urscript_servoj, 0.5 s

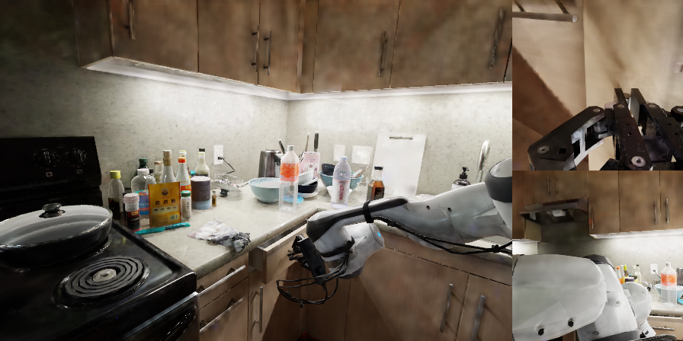R joints -50 88 53 -77 11 196 9, 821 -227 -80, 83 4 -55, 55 10 83, 12. Camera 262 419 396, 76 -63 -18, -63 -77 3
servoj([-0.8700, 1.5424, 0.9221, -1.3398, 0.1978, 3.4194, 0.1558])
rq_move(220)

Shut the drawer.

servoj([-0.6995, 1.5707, 0.8502, -1.0873, 0.2583, 3.3143, 0.2059])
rq_move(255)
